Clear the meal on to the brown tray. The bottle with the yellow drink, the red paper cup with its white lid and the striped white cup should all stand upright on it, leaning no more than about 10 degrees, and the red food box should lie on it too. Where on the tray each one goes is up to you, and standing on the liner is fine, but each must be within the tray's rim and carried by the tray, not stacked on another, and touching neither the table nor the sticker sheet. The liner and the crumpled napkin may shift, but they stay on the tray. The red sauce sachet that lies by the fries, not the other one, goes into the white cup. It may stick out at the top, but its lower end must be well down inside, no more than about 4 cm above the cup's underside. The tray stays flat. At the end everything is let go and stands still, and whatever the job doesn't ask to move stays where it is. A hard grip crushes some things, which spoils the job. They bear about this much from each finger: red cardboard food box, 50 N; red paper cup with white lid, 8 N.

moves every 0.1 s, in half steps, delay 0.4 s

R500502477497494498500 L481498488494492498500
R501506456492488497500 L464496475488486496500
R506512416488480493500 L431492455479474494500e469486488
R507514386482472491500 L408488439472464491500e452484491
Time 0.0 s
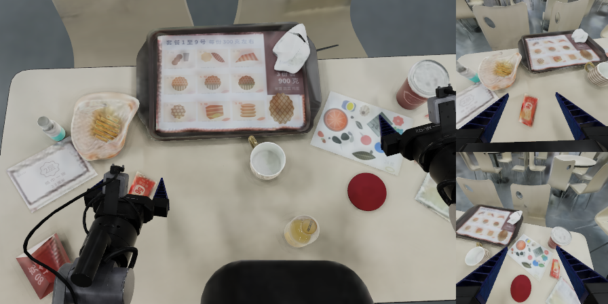C576 R589722330478557579596498528104e620694214 L455756303511558580599498487103e444711182

R509518368479468488500 L393484432468462493500
R511518365480468487500 L390482430466460492500
R510518369479470488500 L386480432468458493500e437486517
R510514379480472490500 L384480431468458493500e427482522
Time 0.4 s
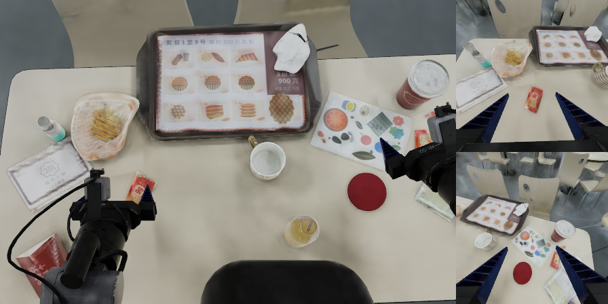C576 R588724314469565569590498543103e623687204 L442755294501570571599492507103e440710181

R509510413486480492500 L383480430466460492500
R506508444491488495500 L381482431466458492500
R501504473494494498500 L389484434469460494500
R502502491 L399484437471462492500e424450517
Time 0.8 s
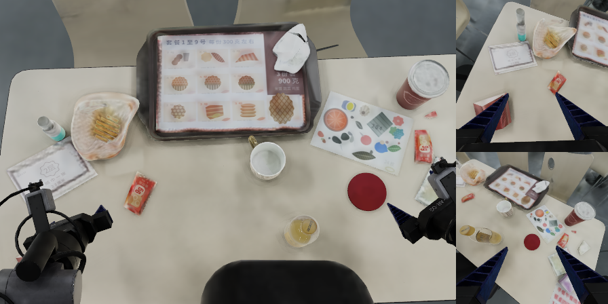C576 R589727289461576552579498562103e624677191 L423753280490585551593489536103e431708183

L426488455479472494500e430444506
L444494467486482499500
L478500483492492497500
L492498497e488488499
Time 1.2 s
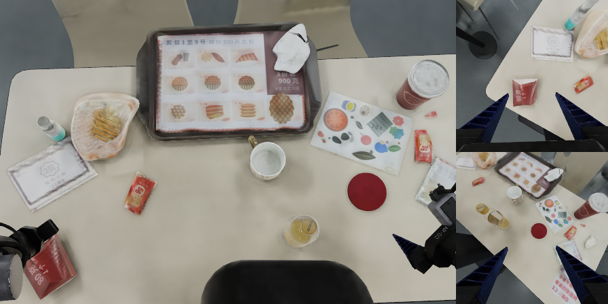C576 R590728279459580544573500568103e623673185 L400750265485596525577495563103e418704189

Le491490498
hold
hold
hold
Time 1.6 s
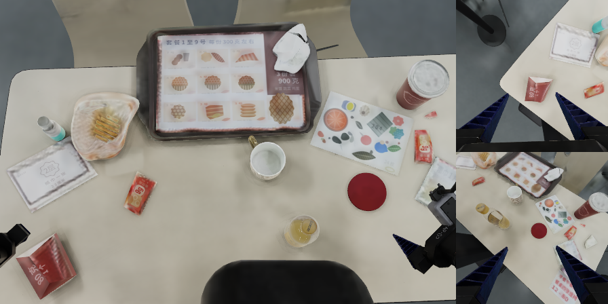C576 R590728279459580544573500568103e623673185 L391749259486598515570500572103e409697190

R484510495502498501500 L514520495504506505500
R469520488502496501500 L526536490508510509500
R440538476502494501500 L550562478513520510500e551492421
R419552470503492502500 L560578475519526515500e573486405
R398560462502488507500 L556566473511520511500
